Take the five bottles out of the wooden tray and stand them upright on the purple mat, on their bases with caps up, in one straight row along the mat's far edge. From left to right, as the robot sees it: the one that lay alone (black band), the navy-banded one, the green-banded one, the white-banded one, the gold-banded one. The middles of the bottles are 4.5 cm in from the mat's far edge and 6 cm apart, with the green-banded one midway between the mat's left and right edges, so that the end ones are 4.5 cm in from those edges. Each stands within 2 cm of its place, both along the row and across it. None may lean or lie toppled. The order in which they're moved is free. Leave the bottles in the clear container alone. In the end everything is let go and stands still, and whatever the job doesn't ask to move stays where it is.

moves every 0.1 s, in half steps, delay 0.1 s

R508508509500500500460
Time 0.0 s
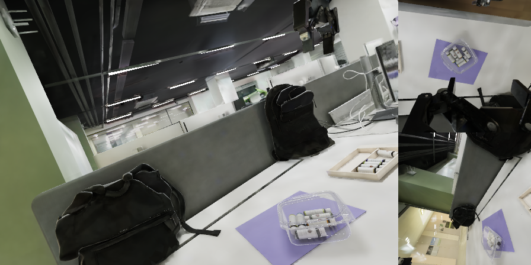C503 R578495366476597506418483446083e667442266

R517518517500500500460
R540536537500500500460
R557552556503500500468
R578574581507500501477
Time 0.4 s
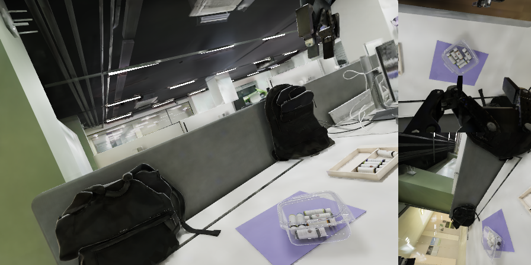C503 R581498368476597505417482447054e666441266

R593590595508502499486
R605602602511502499495
R610606606514504498500
R611608608515504497500
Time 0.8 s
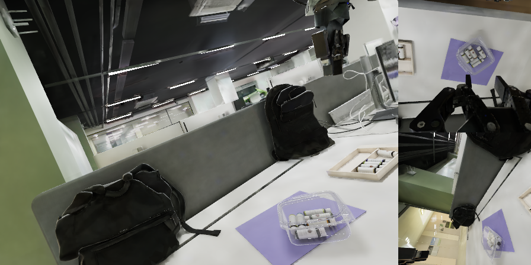C503 R593509380476597508416483448039e664439268

R611608608517504498500
R611610608515504497500
R611610608515504497500
R613612609514504496500
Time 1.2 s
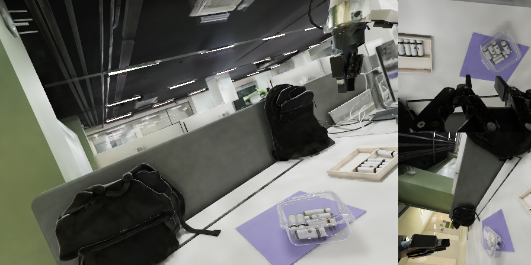C503 R611527397476595517414487450039e658432276

R614614610515504494500
R617616610513504493500
R617618610513504493500
R611618610513504493500
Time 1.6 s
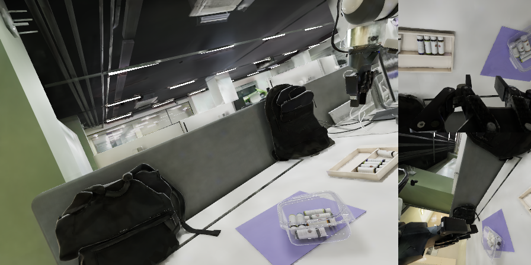C503 R625540410476594524412490453039e655426292

R609618616513504493500
R613618622513504490500
R608600602508504486500e311512712
R600584606514502483500e262532693
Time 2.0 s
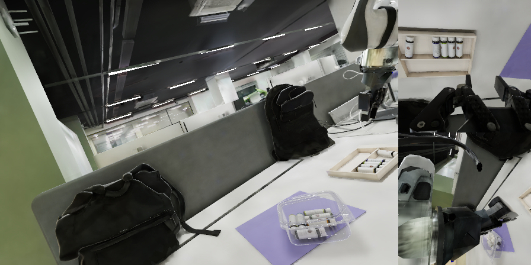C503 R638559422473592528411488456039e649423319

R611588623519502482500e228570710
R619602639521502484500e238608726
R621624649520500485500e270644741
R623648653517498485500e319672750
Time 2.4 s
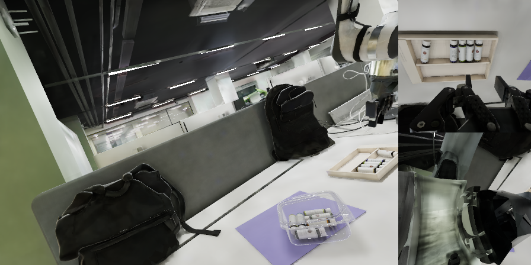C503 R649566432478591535409493460039e629429340

R614666636510494488500e375684735
R602674606500494487500
R574656570496494489500
R544622556498494493500
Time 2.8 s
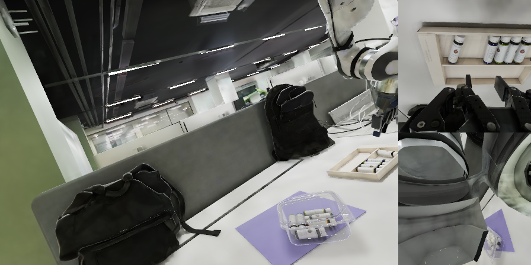C503 R662584446481590538408498460039e614444363

R517562539503494497500
R504516524506496499500
R500490516506498502500
R497480513507498503500
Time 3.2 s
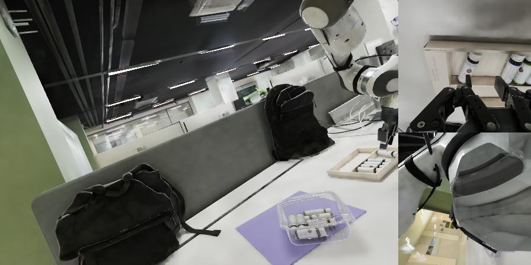C503 R666597449484592536409500459039e611457374

R497480510507498503500
R497480510507498503500
R497482510507498503500
R498482509507498503500
R497482507505498504500
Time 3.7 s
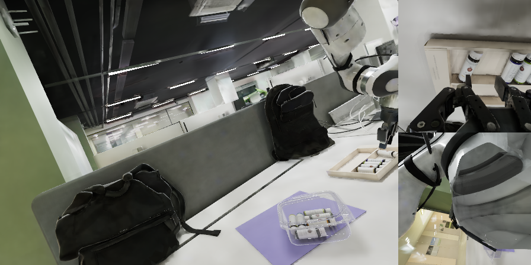C503 R666596450484592536409501458039e611457374

R496486505
R497490500
R498496496
R498502493
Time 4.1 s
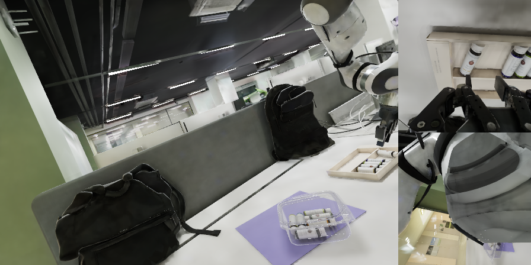C503 R666593452482590539409500458039e612456373

R499506492
R496506492
R498504493
R498504496
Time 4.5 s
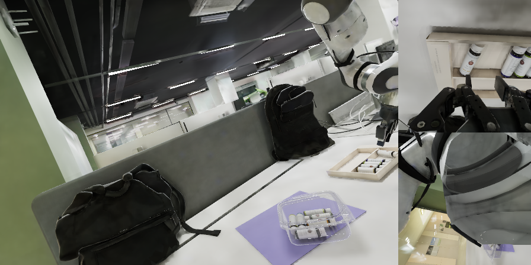C503 R666594451482590539409500458039e612455373

R498502499
hold
hold
hold
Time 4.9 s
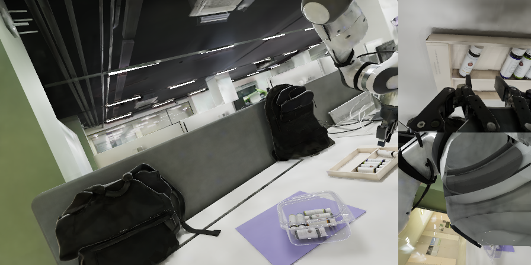C503 R666594450482591538410500457039e612455373

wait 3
R505512504500512500500
R508524506500522500500
R515538510501542498500
R524554512501556496500
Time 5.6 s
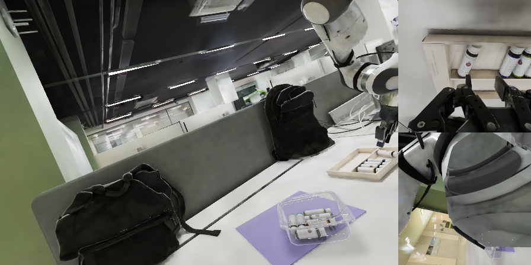C503 R665595451482590539407498464039e612457374

R528566513499548494500
R530574514498536493500
R530570517498522493500
R532564518499514492500
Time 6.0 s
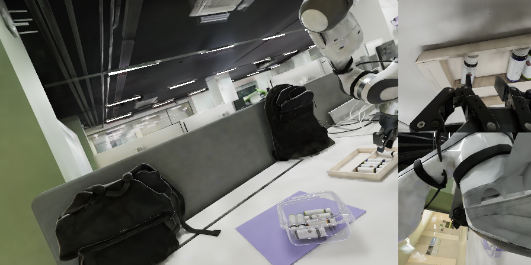C503 R666602451489590541402497482039e610460376

R530546514501510493500
R521536506501506496500
R510534503
R506532502
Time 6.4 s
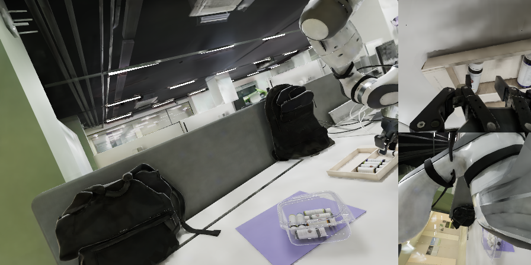C503 R668604452492590542401498485040e609464377

R506530502
R506530502
R506530502
R504530501
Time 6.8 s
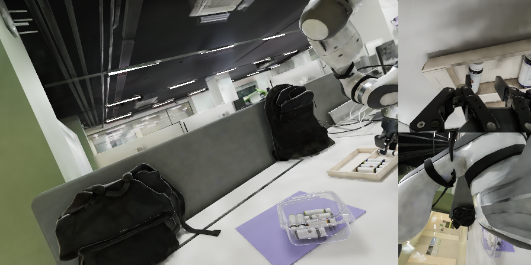C503 R669604452492590542401498485040e609464378

R503530500
R500528500
R500528500
R498526499
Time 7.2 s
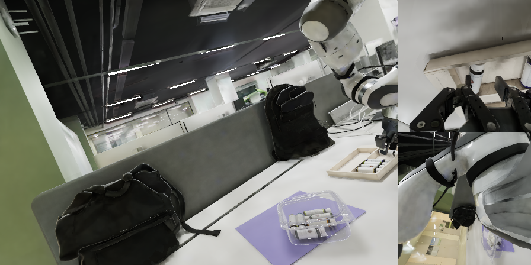C503 R669605452493590543401499486040e610464378

R498526499
R498526499
R498526499
R498508499
R498492499
R501472498
R503454497498502496500
R505454497
R511456493
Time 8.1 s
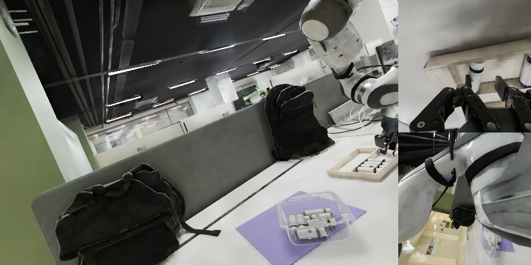C503 R669602453493590542401499485040e610463377

R509468489
R510478485
R508482486
R508484486
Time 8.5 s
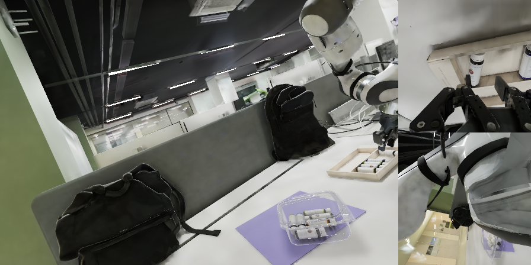C503 R669600453493590542401499485040e610462376

R509484489
R509484489
R505484491
R502488494
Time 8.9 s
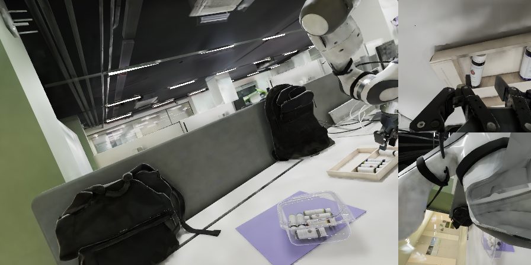C503 R671599452494591542401500486040e610461376

R500494497
hold
hold
hold
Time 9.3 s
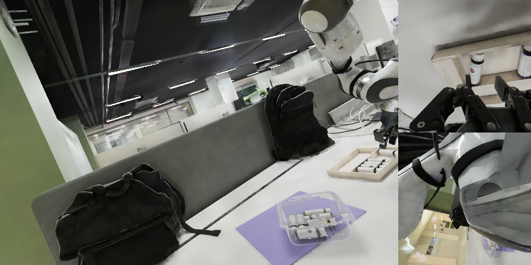C503 R670598452495591542401500487040e609460375

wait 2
R502514504
R502526507
R502542510
R503558513
R503564515
R506566521
R507550516
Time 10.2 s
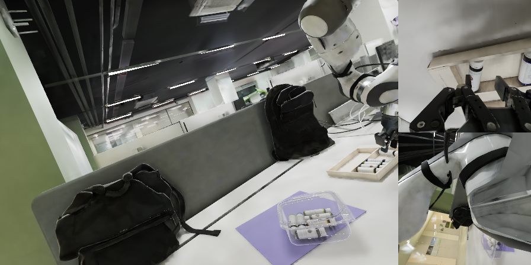C503 R670603451495591540401500488040e609463377

R507536513
R504524514
R503516515506498502500
R502514517505498504500
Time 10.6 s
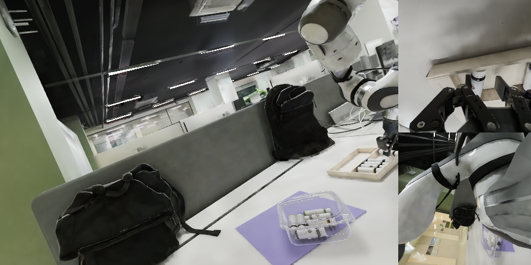C503 R670606451496592540401501488040e608466378

R500514516505498504500
R502514514
R501514508
R502510504
